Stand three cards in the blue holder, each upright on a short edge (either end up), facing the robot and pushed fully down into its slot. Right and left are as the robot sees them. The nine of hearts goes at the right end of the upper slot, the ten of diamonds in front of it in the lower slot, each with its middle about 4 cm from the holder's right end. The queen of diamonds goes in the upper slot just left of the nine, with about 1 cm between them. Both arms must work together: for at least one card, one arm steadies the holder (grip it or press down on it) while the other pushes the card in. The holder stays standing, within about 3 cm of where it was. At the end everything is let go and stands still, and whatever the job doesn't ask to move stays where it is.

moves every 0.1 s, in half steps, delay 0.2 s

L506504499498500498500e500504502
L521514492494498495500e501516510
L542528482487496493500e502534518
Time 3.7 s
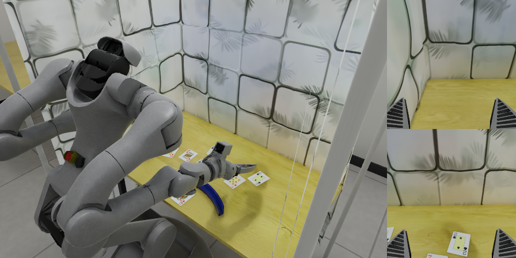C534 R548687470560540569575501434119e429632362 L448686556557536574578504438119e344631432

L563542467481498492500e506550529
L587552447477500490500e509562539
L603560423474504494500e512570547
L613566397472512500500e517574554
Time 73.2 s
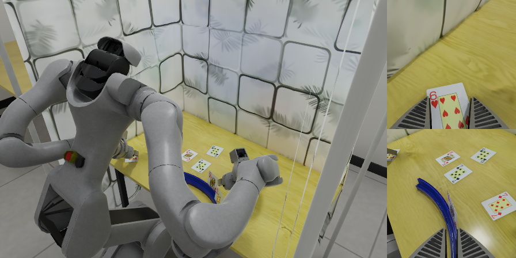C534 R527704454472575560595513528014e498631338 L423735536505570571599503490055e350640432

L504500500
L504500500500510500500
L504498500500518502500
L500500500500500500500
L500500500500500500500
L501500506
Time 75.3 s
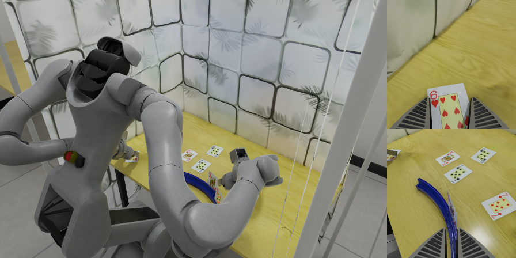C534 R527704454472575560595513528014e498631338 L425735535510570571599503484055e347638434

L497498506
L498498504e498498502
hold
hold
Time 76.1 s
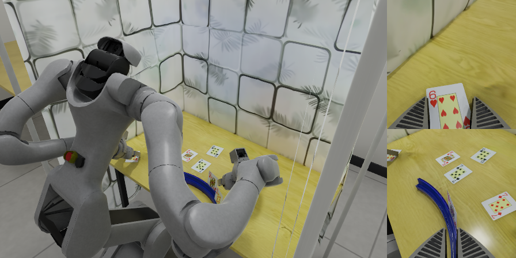C534 R527704454472575560595513528014e498631338 L425735535512570571598502482068e347638434

L496470496502492500500
L495478488502488502500
L495482490504488500500
L494482495504488500500
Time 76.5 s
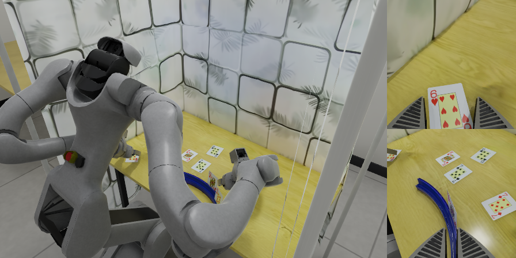C534 R527704454472575560595513528014e498631338 L425731532508570571599503486070e348636432

L494486495504490500500
L496486498504492500500
L494488497502492500500
L494488497502492500500
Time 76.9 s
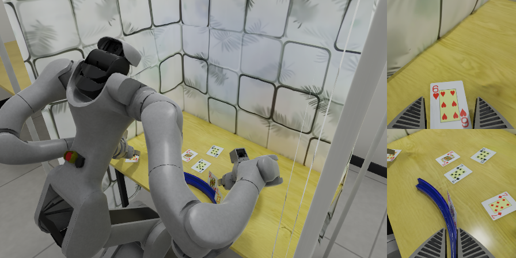C534 R527704454472575560595513528014e498631338 L425730529504570572600503492070e350636429

L496486500504492500500
L496490502504494500500
L495492506e509494489
L495492508e507492491
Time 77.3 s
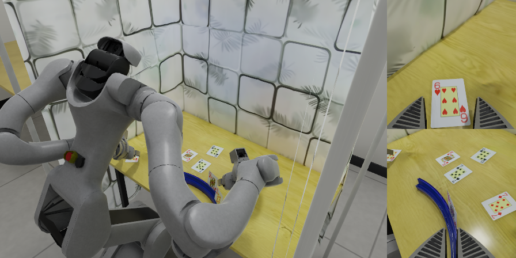C534 R527704454472575560595513528014e498631338 L425729528501569572600503495070e352636428

L497494506
L497492508
L497492508
L499494506
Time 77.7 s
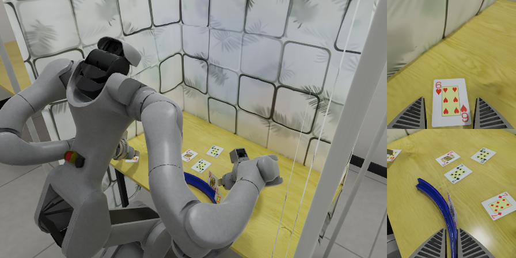C534 R527704454472575560595513528014e498631338 L424729528501569573600504496070e353635427

L500496504
L500496504
hold
hold
hold
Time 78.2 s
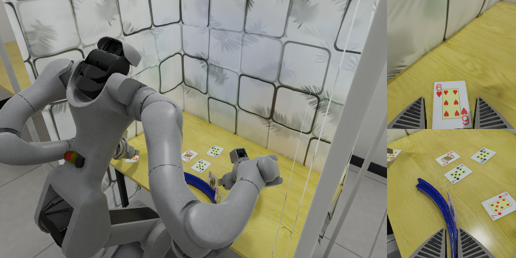C534 R527704454472575560595513528014e499631339 L424728529500568573600503496070e353636427

hold
R499490530501504512505 L500506502
R501480558504508526505 L502510504498502500500
R510486543503506516500 L502508502
R512486545503506516500 L504508500
R503482560504508526500 L504512502498502498500
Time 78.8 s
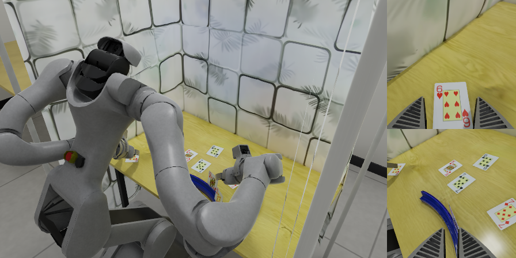C534 R526701462464569563593526524018e507635343 L424729530501568573600504496070e353636427

R512486545503506516500 L504510502
R514484545505506516507 L504518504
R505480561506508527507 L503526508
R512486545503506516500 L504520504
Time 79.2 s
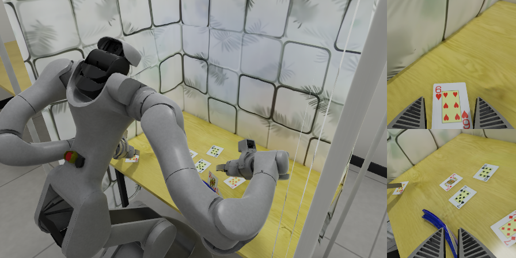C534 R525698471457562566589539522021e514638348 L424730531502569573600503495070e353637427

R514484547503506514505 L504516500
R505480561504508526500 L502518500
R512484543503506516500 L502514500
R518482546503506514500 L502508496
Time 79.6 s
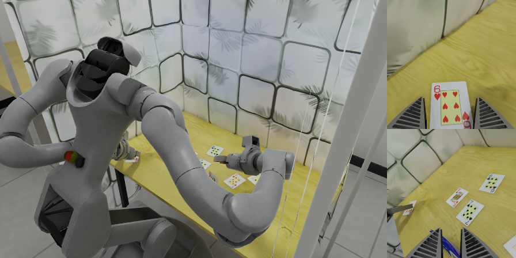C534 R525695482450551570582555519027e522641355 L424734532502569573600503495070e354639428

R507480561504508526500 L501508492e493504509
R514484545503506514500 L501506494e491504509
R520478550505506512507 L503508494
R507478557506508523507 L503510492
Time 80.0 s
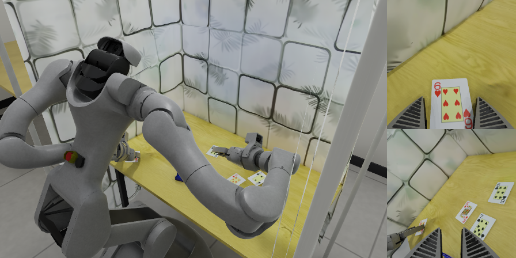C534 R525691492446542573573566516029e528643362 L424735532502569572600503495070e353640429

R518478550505508514500e513530535 L503510492
R518484526504504504500e504522522 L503508492500502500495
R507492509 L501508492498502502495
L503506490498502502490
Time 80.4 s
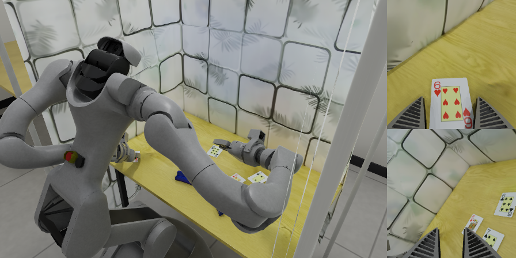C534 R527688500445535576567572515033e531646366 L424735532502568573600503495070e353640429

L503506490498502500490
L503506492498502500490
L503508494498502500490
L503506494498500500490
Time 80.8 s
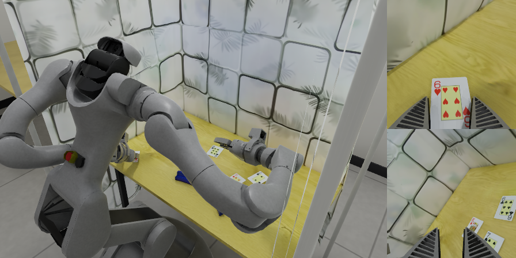C534 R527688500445535576567572515033e531647367 L424735531501568573600503495054e353640429

L503506492498500500490
L503506494498502500495
L503506494498502500495
L502490498498500500495
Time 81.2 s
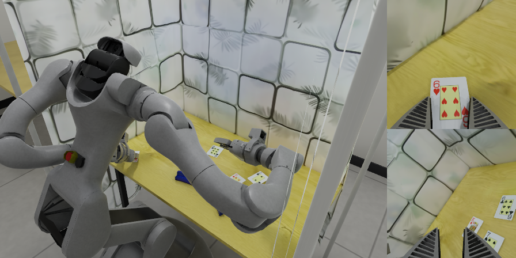C534 R527688500445535576567572515033e531647367 L424735531501568573600503495053e353640429

L504478504498500500505
L502482504
L498484498
L499480494
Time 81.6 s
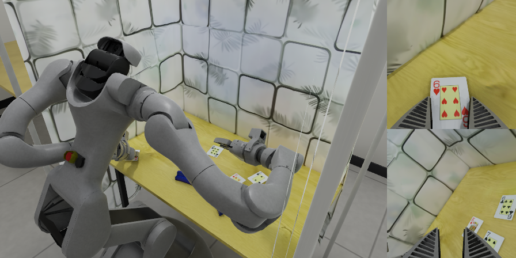C534 R527688500445535576567572515033e531647367 L425732532502569573600503495053e353639429

L498480496
L496484498
L496486498
L498488496
